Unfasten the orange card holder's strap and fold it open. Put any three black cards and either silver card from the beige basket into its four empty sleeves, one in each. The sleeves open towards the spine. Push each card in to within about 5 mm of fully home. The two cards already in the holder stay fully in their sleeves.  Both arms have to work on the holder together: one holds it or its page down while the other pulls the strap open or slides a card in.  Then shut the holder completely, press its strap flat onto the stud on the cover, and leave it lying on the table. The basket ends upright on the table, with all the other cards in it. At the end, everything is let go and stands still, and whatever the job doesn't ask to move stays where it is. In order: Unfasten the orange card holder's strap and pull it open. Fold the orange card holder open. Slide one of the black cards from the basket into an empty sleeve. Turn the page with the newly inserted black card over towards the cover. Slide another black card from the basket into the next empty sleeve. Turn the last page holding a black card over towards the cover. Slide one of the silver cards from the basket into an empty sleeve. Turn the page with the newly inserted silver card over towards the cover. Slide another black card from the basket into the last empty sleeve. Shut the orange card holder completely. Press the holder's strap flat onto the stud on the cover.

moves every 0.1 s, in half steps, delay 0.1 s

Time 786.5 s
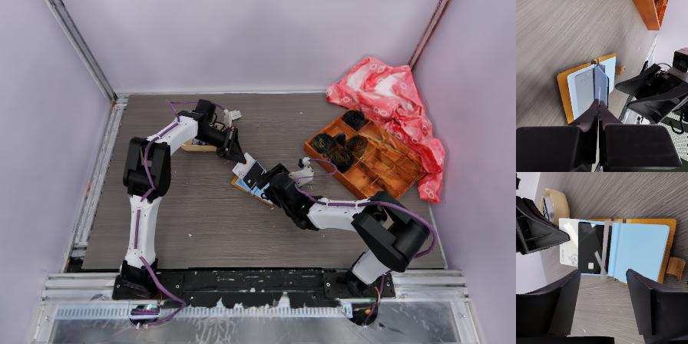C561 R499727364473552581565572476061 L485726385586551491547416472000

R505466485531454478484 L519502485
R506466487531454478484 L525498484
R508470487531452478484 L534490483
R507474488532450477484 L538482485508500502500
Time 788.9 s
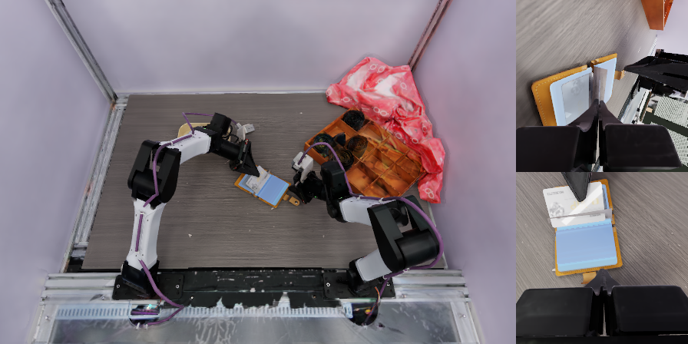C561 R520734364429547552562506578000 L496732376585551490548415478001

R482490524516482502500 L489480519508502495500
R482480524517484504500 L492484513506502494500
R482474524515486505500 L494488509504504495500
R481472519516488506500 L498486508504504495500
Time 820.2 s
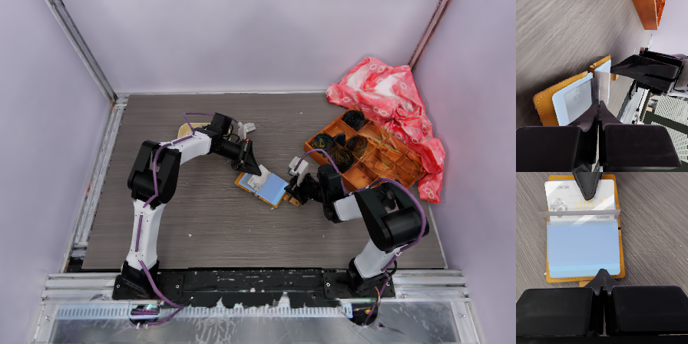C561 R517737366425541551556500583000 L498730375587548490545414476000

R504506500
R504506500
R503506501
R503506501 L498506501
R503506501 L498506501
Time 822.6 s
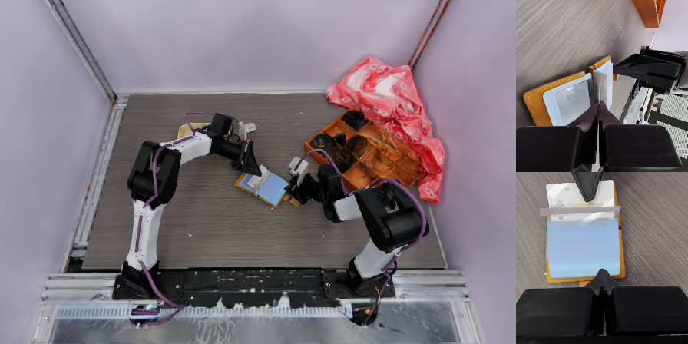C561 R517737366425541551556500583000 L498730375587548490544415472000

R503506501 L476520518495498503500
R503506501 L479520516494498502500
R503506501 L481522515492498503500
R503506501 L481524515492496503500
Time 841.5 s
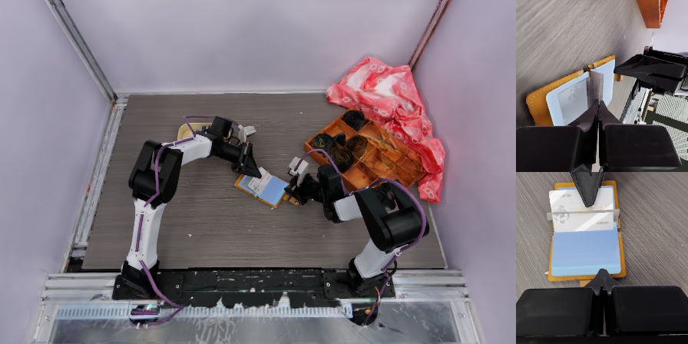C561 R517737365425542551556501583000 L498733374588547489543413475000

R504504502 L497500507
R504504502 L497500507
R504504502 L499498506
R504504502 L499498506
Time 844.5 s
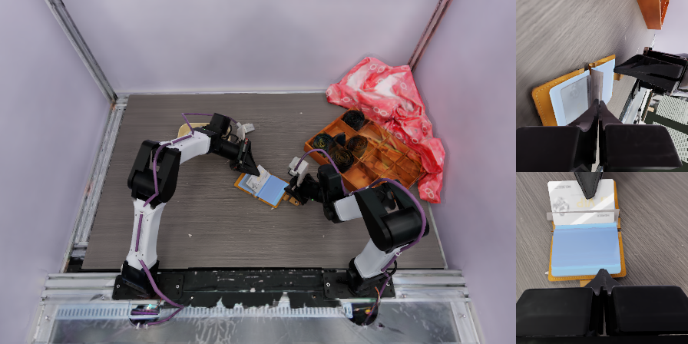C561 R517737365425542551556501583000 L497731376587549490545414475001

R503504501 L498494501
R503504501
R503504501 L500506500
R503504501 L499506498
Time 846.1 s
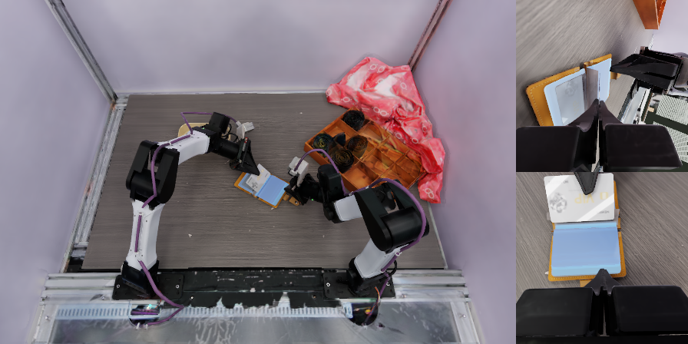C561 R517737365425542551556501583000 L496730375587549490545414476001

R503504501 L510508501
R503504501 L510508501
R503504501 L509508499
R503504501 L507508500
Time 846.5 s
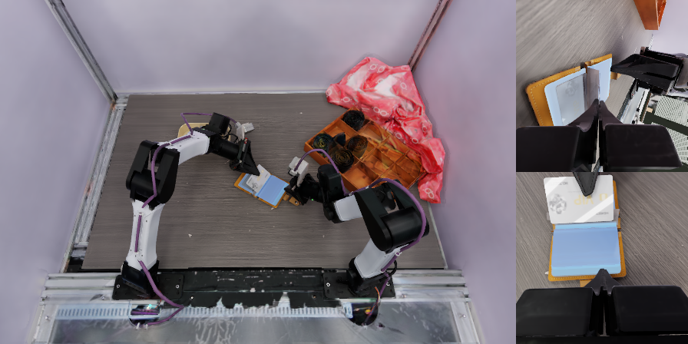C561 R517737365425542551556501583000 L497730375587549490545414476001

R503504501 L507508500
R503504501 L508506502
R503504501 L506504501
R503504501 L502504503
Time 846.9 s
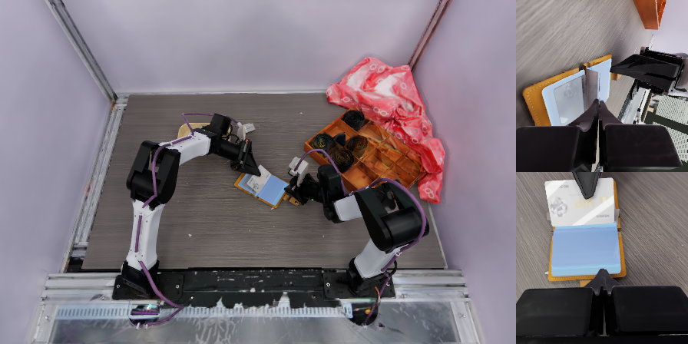C561 R517737365425542551556501583000 L498730375587548490544414475001

R503504501 L499506503
R503504501 L497506502
R503504501 L497506502
R503504501 L497506502
R503504501 L498504501
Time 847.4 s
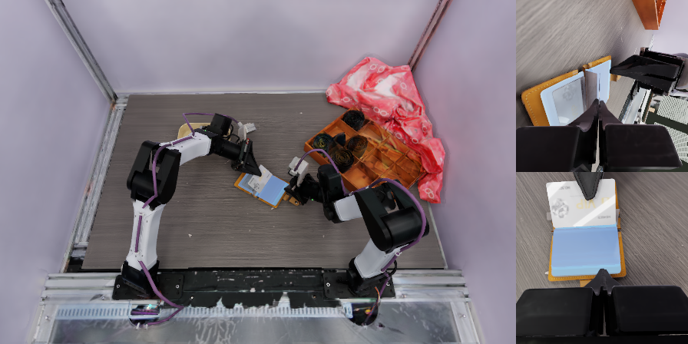C561 R517737365425542551556501583000 L498731375587548491545414474001

R503504501 L498504501
R503504501
R503504501
R503504501
R503504501 L497506499
R503504501 L497510499498502501500
R503504501 L499512498
R503504501 L497514499
R503504501 L497516499
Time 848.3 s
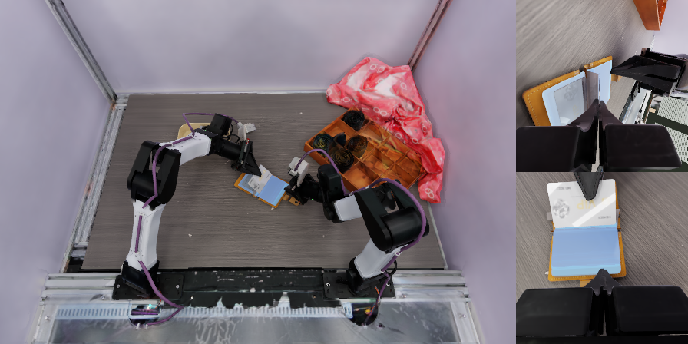C561 R517737365425542551556501583000 L498731375587549491545415474000

R503504501 L497518499
R503504501 L497516499
R503504501 L499516498
R503504501 L497512499
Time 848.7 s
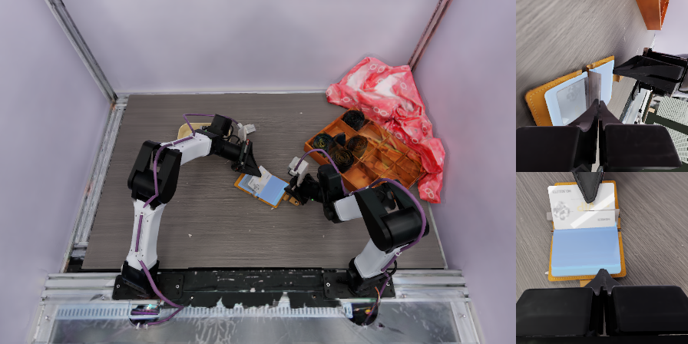C561 R517737365425542551556501583000 L498732375587549490545414475000

R503504501 L497512499
R503504501 L497512499
R503504501 L497512499
R503504501 L498510501
R503504501 L500506500
R503504501 L500504500
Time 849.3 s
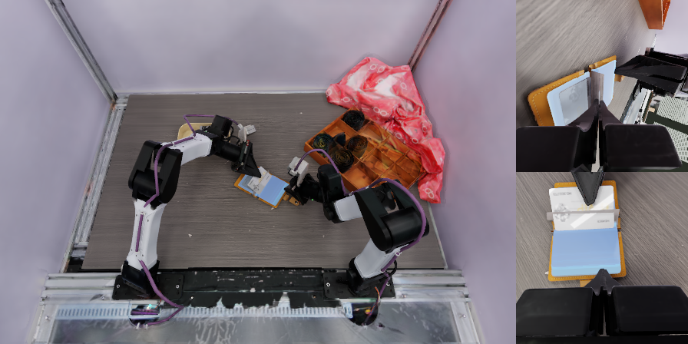C561 R517737365425542551556501583000 L498733375587549490545415475001

R503504501 L500504500
R503504501 L500504500
R503504501
R503504501
R503504501
R503504501
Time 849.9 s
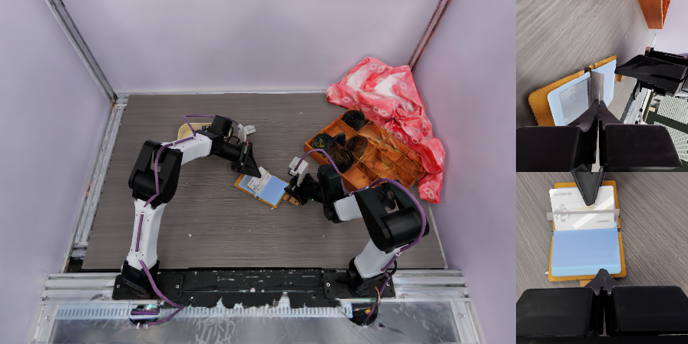C561 R517737365425542551556501583000 L498733375587548490545414475000

R504504502
R503504501 L500504500
R503504501 L503504501
R503504501 L506504498
R503504501 L507506496
R503504501 L508506495
R503504501 L510506493499500498500
R503504501 L512506492
R503504501 L513506491
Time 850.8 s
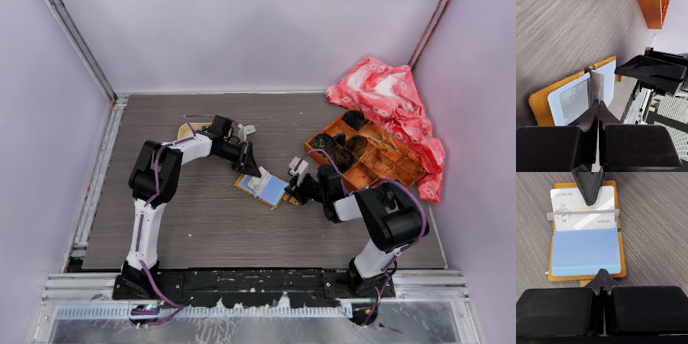C561 R517737365424542551556501583000 L498733375587548490544414474001

R503504501 L512506490
R503504501 L511506491
R503504501 L510506489
R503504501 L510506489
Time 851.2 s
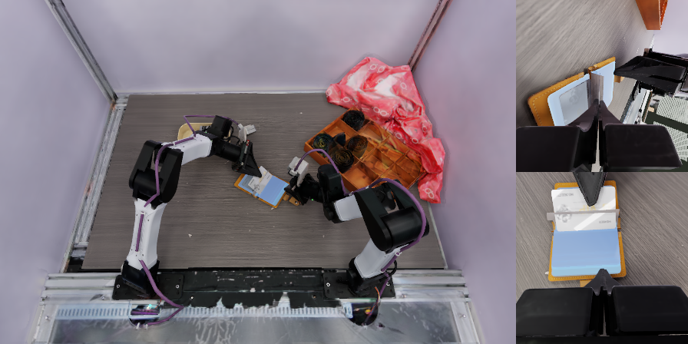C561 R517737365424542551556501583000 L498733375588547490544414475000

R504504502 L510506489
R503504501 L510506489
R503504501 L505506492
R503504501 L500506496
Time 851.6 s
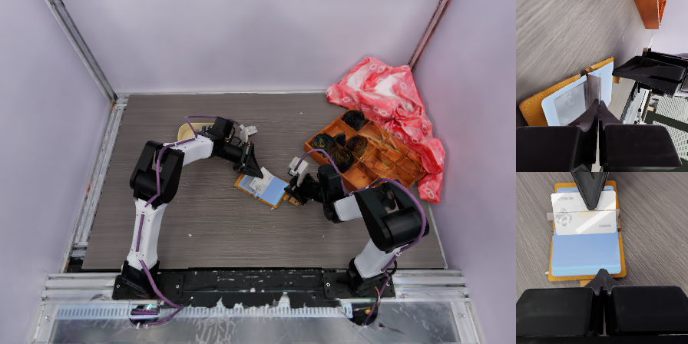C561 R517737365424542551556501583000 L500733374588546489542413475000

R503504501 L498506497
R503504501 L498506497
R504504502 L496506498
R504504502 L496506498
R503504501 L496504498
R503504501 L498504497
R503504501 L498504497
R503504501 L498504497
R503504501 L498504497
R504504502 L500504496497500499500
R504504502 L502504492496498498500
R503504501 L505504490495498496500
R503504501 L506504491495498496500
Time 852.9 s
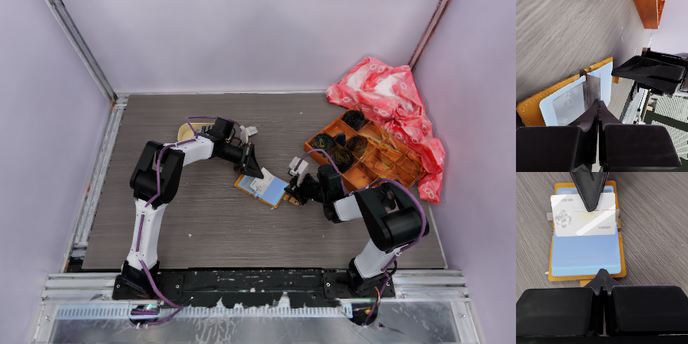C561 R517737365424542551556501583000 L500733374589544489541412476000

R503504501 L508504495495500496500
R503504501 L510504493
R504504502 L510504493
R503504501 L508502495
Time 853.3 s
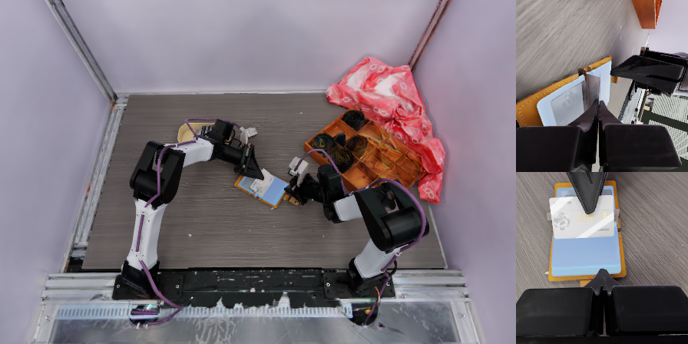C561 R517737365424542551556501583000 L500734373590543489540411477000

R503504501 L507502496
R504504502 L505504497
R503504501 L505502497
R503504501 L505502497
R503504501 L505502497
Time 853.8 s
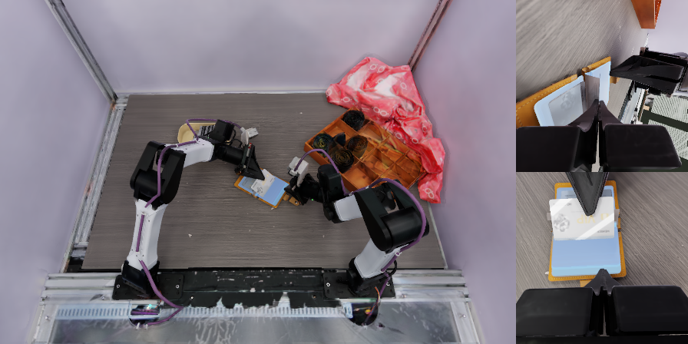C561 R517737365424542551556501583000 L501734373590543489540411477000

R504504502 L503502498
R503504501
R504504502
R503504501
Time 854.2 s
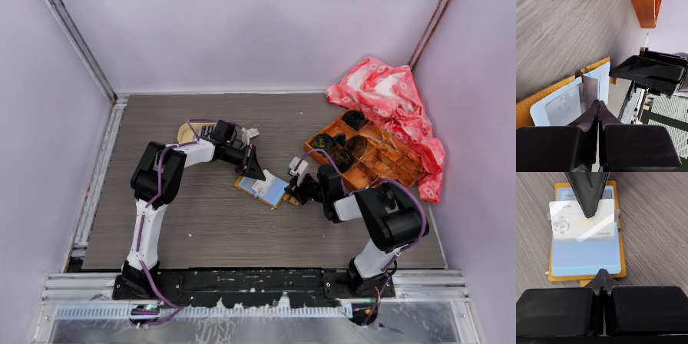C561 R517737365424542551556501583000 L501734372590543488540411477000

R503504501 L498504501
R504504502 L498504501
R503504501 L498504501
R503504501 L498504501
R503504501 L498504501
R504504502
R504504502
R503504501
R503504501 L500502500499498498500
R504504502 L503502498498498497500
R504504502 L505502497
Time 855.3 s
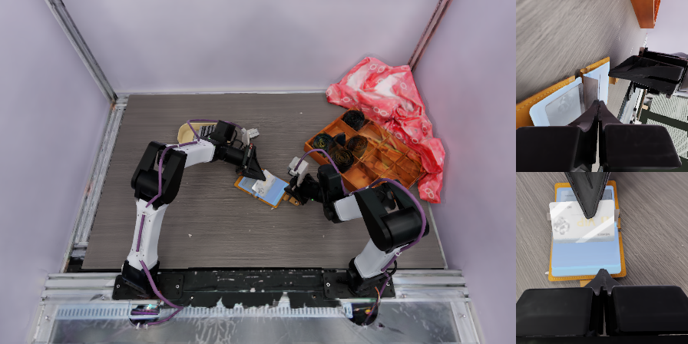C561 R517737365424542551556501583000 L502734372590542488539410478000

R504504502 L507502496497498495500
R503504501 L509502496
R504504502 L509500496
R503504501 L509500496
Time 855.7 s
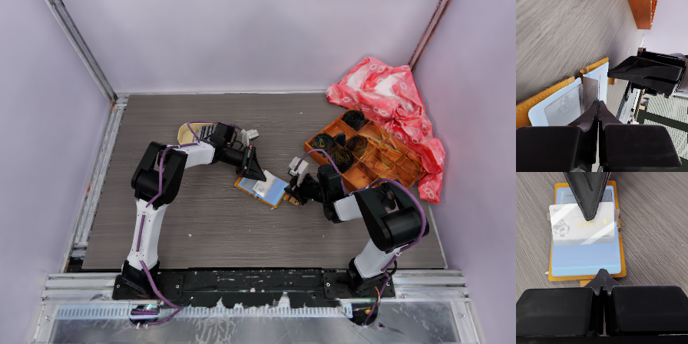C561 R517737365424542551556501583000 L502734372591540488537409480000

R503504501 L508500497
R504504502 L508494495501500502514
R503504501 L508488495504500502514
R503504501 L511484495512498511523
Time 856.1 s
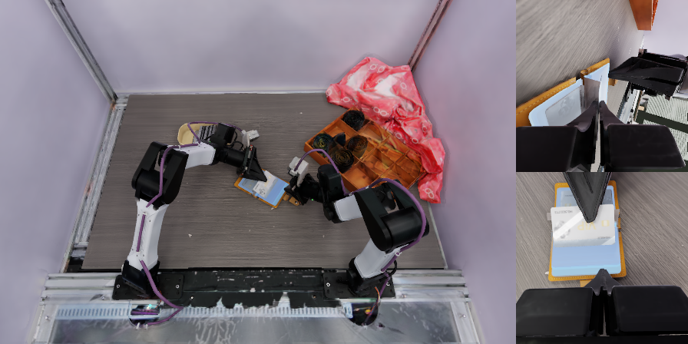C561 R517737365424542551556501583000 L503737370590543489541411482012

R504504502 L513458501523498514513
R504504502 L511458502531494523518
R504504502 L509464503540492532510
R504504502 L509468503544490536513
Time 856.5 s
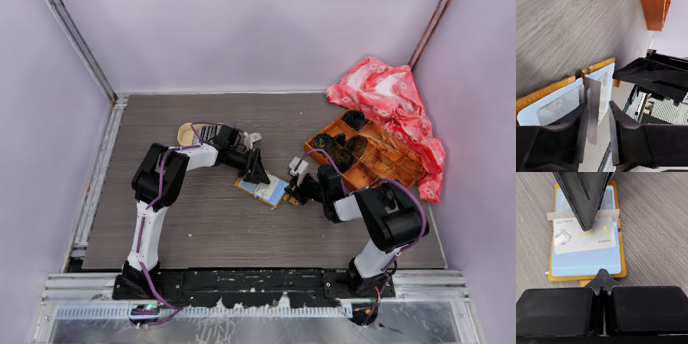C561 R517737365424542551556501583000 L504736369586551493548416476032

R504504502 L508474505548490538508
R504504502 L504478507549490539508
R503504501 L500484507549492539500
R504504502 L498484508537494528500
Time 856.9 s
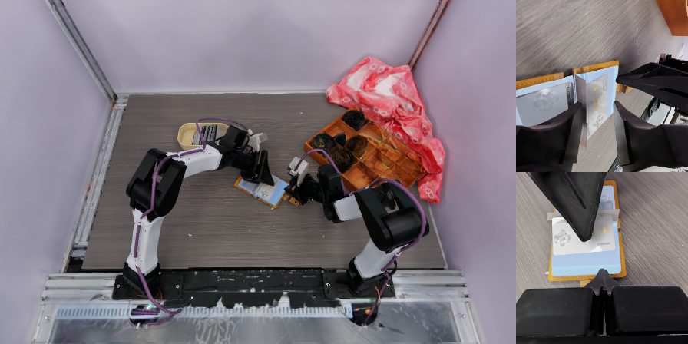C561 R517737365424542551556501583000 L506736368574567508564433463040

R504504502 L495484510525496517500
R504504502 L493482512514498507500
R503504501 L493482512511498502500
R503504501 L493482512511498502500
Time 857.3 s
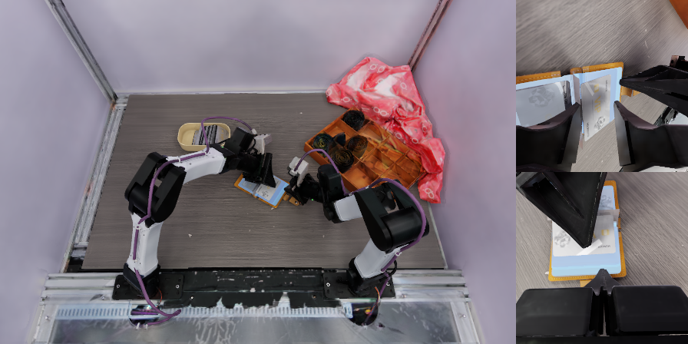C561 R517737365424542551556501583000 L506736368570571513568440459041

R504504502 L493482512509498503500
R504504502 L493482512508498502500
R503504501 L493480512508498502500
R503504501 L493480512508498502500
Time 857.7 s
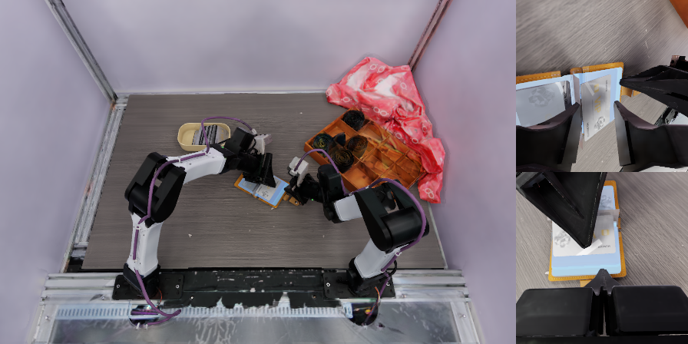C561 R517737365424542551556501583000 L506736368569571513569440459041

R504504502 L493480512508498502500
R504504502 L493480512510498501500
R504504502 L493482512508498502500
R504504502 L493480512508498502500
R504504502 L497484509515498509500
R503504501 L498488508523496516500
R504504502 L500490504530496524500
R504504502 L502494503534496526500
R503504501 L502496503532496524500
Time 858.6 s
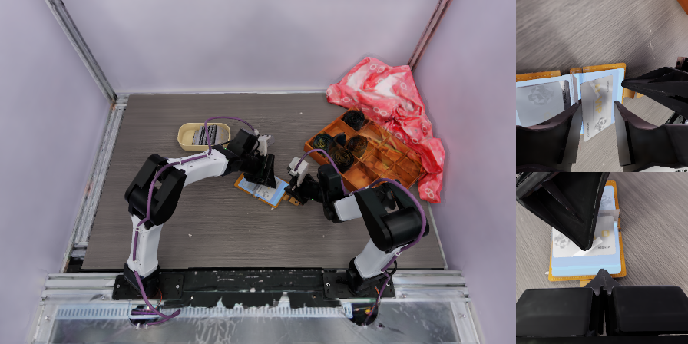C561 R517737365424542551556501583000 L506737368562575521574451454041

R503504501 L504498502530496524500
R504504502 L506498501529496522500
R504504502 L506500498526498521500
R504504502 L504498500519498514500
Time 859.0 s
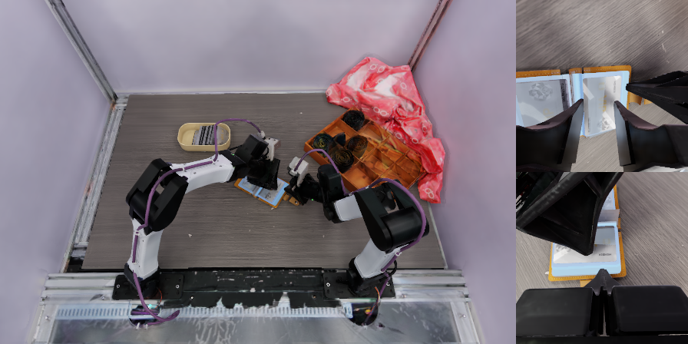C561 R517737365424542551556501583000 L507738368551579533581469450041

R504504502 L504496502512500507500
R504504502 L503496501
R504504502 L503494501
R503504501 L503496501
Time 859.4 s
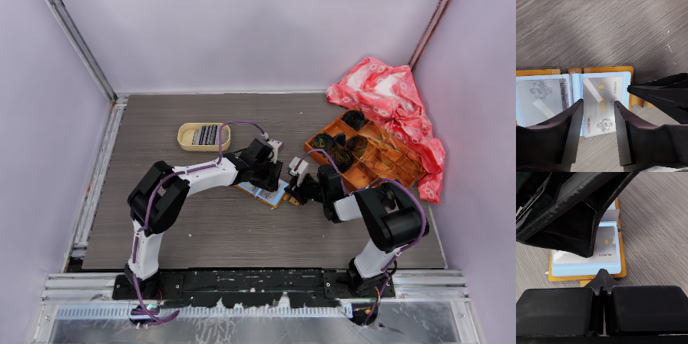C561 R517737365424542551556501583000 L507738368549580536582473449041

R503504501 L503494501
R504504502 L503494501
R504504502 L503496501
R504504502 L503496501
R504504502 L503494501
R504504502 L503494501
R504504502 L503494501
R503504501 L503496501
R504496502 L503496501
R504490502 L503494501
R504482502 L503496501
R504472502 L503496501
R503468505 L503496501
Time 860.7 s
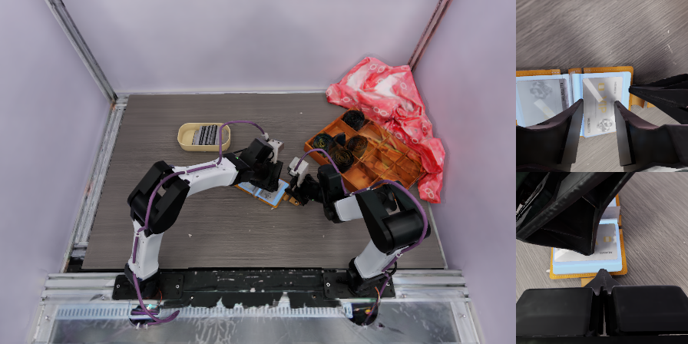C561 R517738364425544550556502582000 L507738368549580536582473449041

R503464508506502501500 L503496501
R496460512510498505500 L503496501
R493460514512496507500 L503496501
R491460515513496508500 L503496501
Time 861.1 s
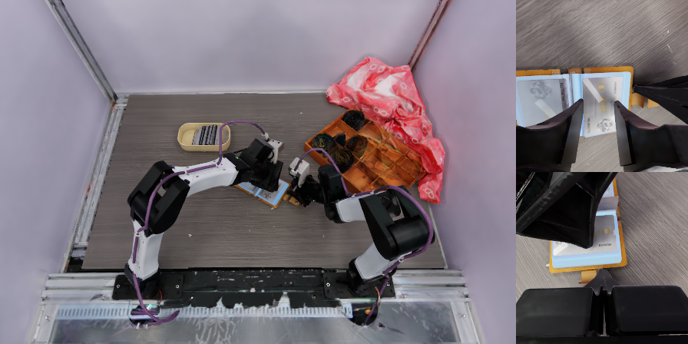C561 R519738363428548551559503581000 L507738368549580536581473449041

R488458515513496508500 L503496501
R488458515513496508500 L503496501
R488458515513496508500 L503496501
R489460517513496508500 L503496501
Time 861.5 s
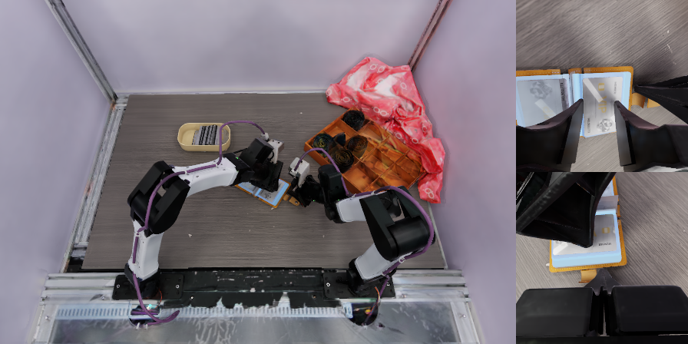C561 R520738363429549551559503581000 L507738368549580536581473449041

R486460516515494509500 L503496501
R485462517515494509500 L503496501
R485464517514494507500 L503496501
R485464517514494507500 L503496501
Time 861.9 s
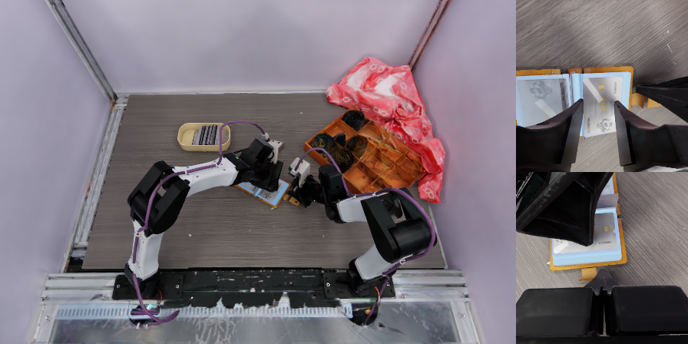C561 R520738363429549550559503580000 L507738368549580536581473448041

R486466516514494507500 L503496501
R488468518514496507500 L503496501
R489472519512498507500 L503496501
R491476520510500505500 L503496501
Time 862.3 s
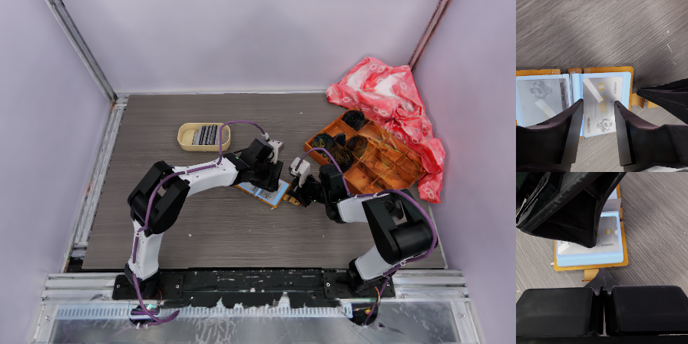C561 R519736362427547549557504582000 L507738368549580536581473448041

R493478519509500503500 L503496501
R495480518509502503500 L503496501
R503490519509506499500 L503496501
R507498515505506497500 L503496501
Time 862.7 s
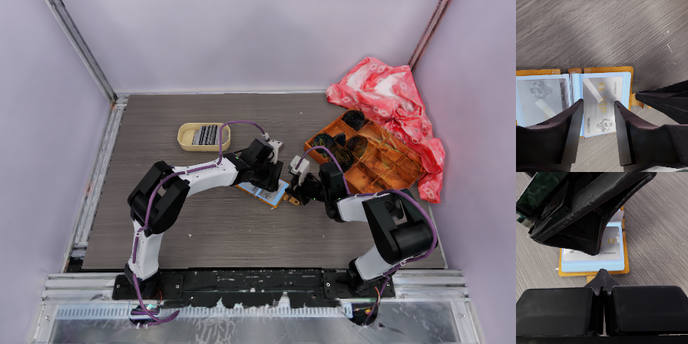C561 R517733363424542549555503584000 L507738368549580536581473448041

R508504509502506496500 L503496501
R509506506501506494500 L503496501
R509506506500506496500 L503496501
R507506503 L503496501
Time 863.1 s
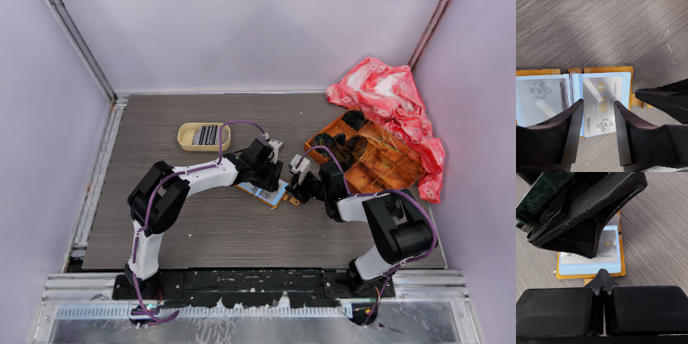C561 R517733365425542551556501583000 L507738368549580536581473448041

R504506500 L503496501
R502504499 L503496501
R501504497 L503496501
R501504497 L503496501
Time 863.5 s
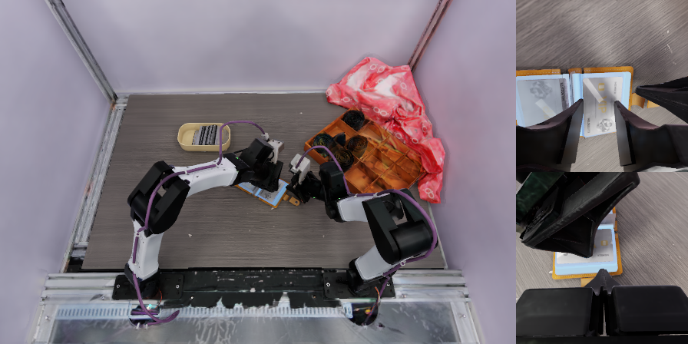C561 R518733365426543552558501582000 L507738368549580536581473448041

R500504496 L503496501
R500504496 L503496501
R500504496 L503496501
R500504496 L503496501
R500502496 L503496501
R500502496 L503496501
L503496501
L503496501
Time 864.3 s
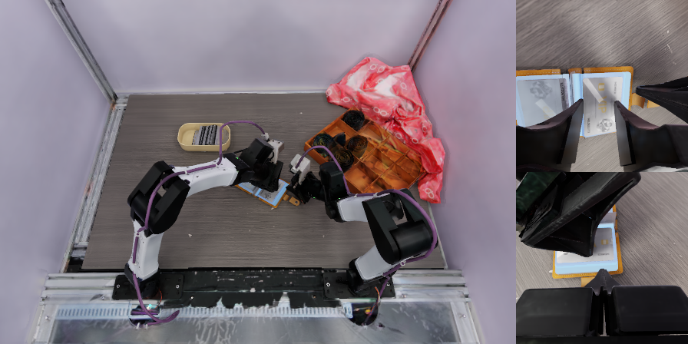C561 R518734365426543551558501582000 L507738368549580536581473448041

L503496501
L503496501
R511496488499500498500 L503496501
R524492475497500495500 L503496501
R535492463495500492500 L503496501
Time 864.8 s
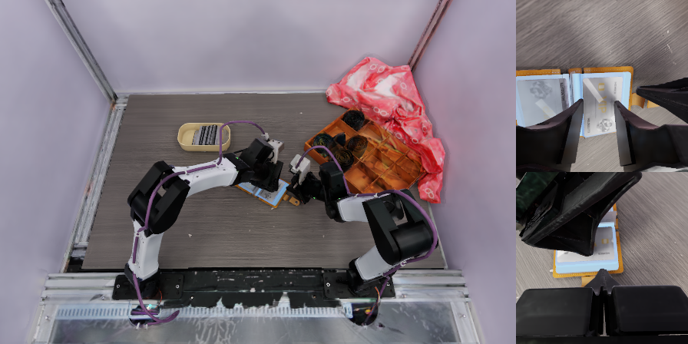C561 R518733364426544551558501582000 L507738368549580536581473448041

R539500453493500490500 L503496501
R537520454489500490500 L503496501
R533534455486500490500 L503494498503500498512
R530536459486500490500 L505494497503500498512
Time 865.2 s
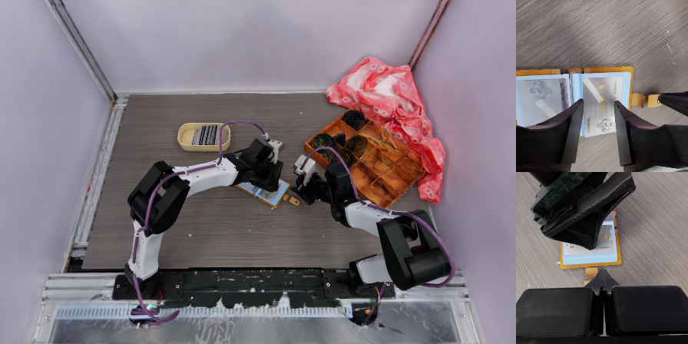C561 R522729360428545552558499581000 L507738368548580536582474448044

R528530463487500492500 L506494494502500496509
R526524466491500494500 L501494497
R524522470491500494500 L501494497500498493500
R519526474492500495500 L503494493501498494511
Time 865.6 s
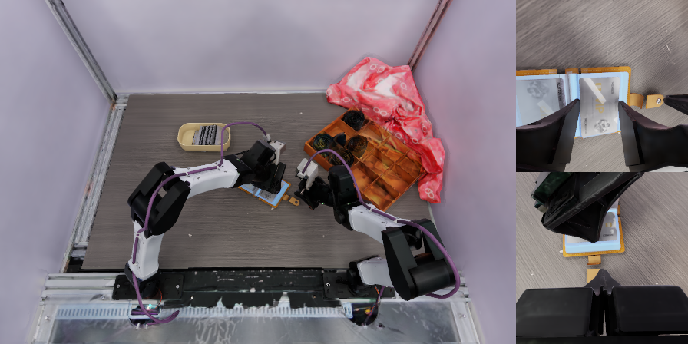C561 R525730357429548552559499581000 L508738368548579538582475448053

R513524480492498495500 L505492492503498493511
R511522483493498497500 L506496494506498498510
R510520486493498497500 L501498497509496503500
R508518487 L499500498510496508500
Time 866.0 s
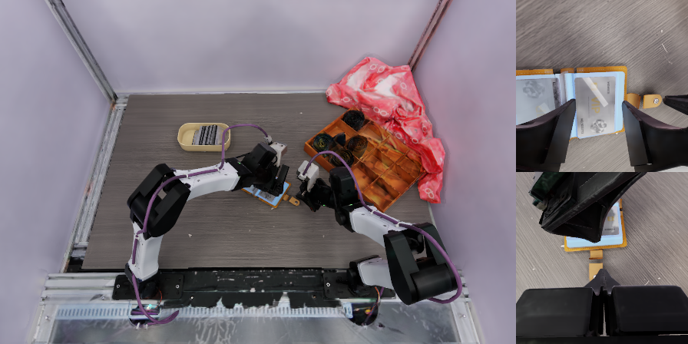C561 R525730356429550551558500581000 L509738367548578541582478446064

R510518489 L497502499511498510500
R508516490 L496500500506498506500
R505514492 L496500500
R501510494 L496498500
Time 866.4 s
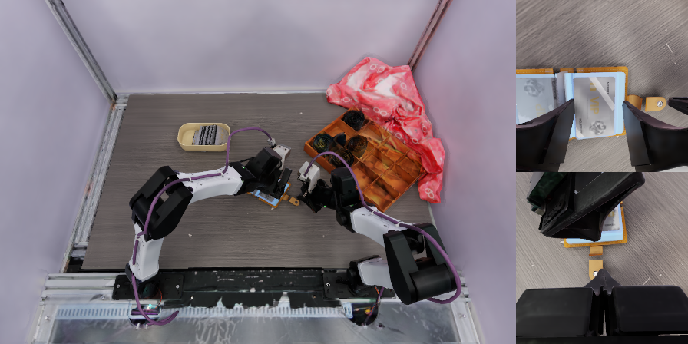C561 R527732355430551550558501581000 L509738367543577546583486446064

R500506496 L496498500
R501506497 L496498500
R499504498 L496498500
L496498500
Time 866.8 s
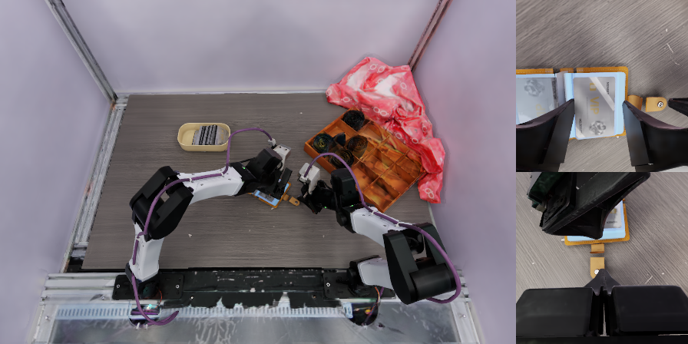C561 R526732354429551549558501582000 L509738367543577546583486446064

hold
hold
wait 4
L496498500495500496495
L494498502495500496495
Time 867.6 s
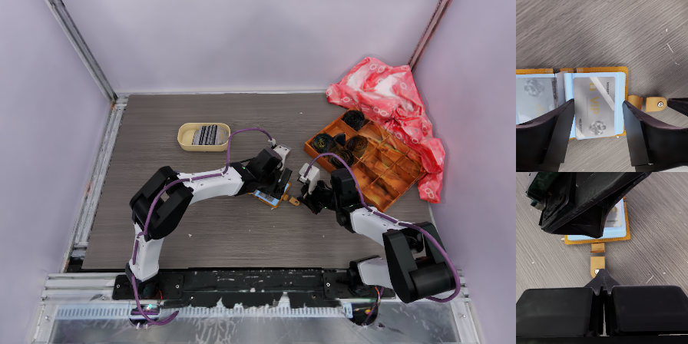C561 R527733354429551549558501582000 L509738367543577546583486446064

L492498503495500496494
L494498502494500494494
L494498499494500494494
L494498499495500496495
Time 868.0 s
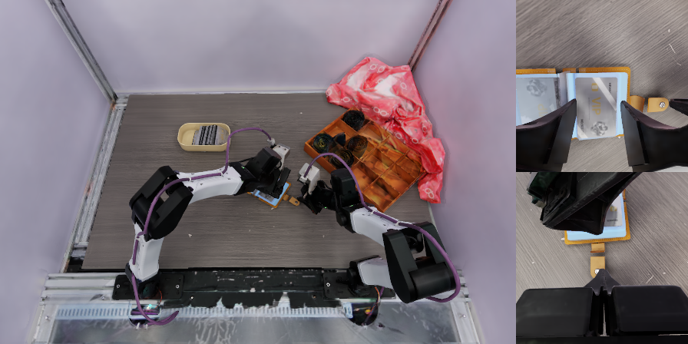C561 R527733354429551549558501582000 L508738367543577546583486446058

L494498499495500496507
L496498500
L496498500
L494498499
